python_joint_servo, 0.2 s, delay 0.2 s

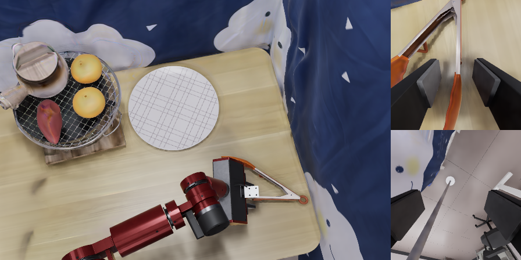R joints 137 -57 50 116 64 -123 -158, 289 -433 206, -1 0 -100, 61 -79 0, 78. L joints -97 -125 153 -57 -1 63 26, 308 -110 43, 6 -50 -87, -100 2 -8, 41. Camera 48 39 1259, 35 -2 -94, -6 -100 0
right.servo_j([2.392, -0.992, 0.864, 2.032, 1.121, -2.144, -2.751])
right.gripper.move(0.078)
left.servo_j([-1.701, -2.178, 2.677, -0.997, -0.010, 1.094, 0.462])
left.gripper.move(0.041)

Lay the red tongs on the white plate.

left.servo_j([-1.708, -2.177, 2.687, -0.979, -0.018, 1.079, 0.454])
